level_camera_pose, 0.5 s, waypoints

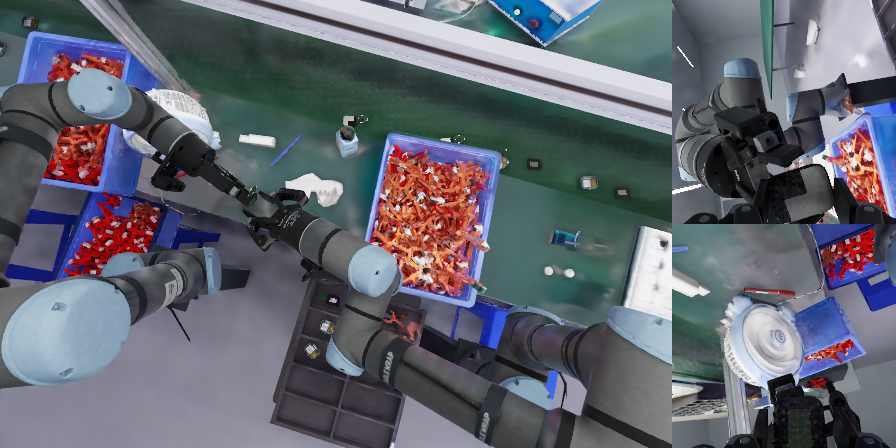R -166 674 144, -75 48 46, -59 -18 -79, 48. L -184 674 156, 78 14 -61, -2 98 20, 48. Camera 1008, 0 99 15, 100 0 0
R459669286425548546441482421048 L454668289578514439498598520048

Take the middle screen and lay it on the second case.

R457670287425548546441482421048 L454668289578514439499598520008
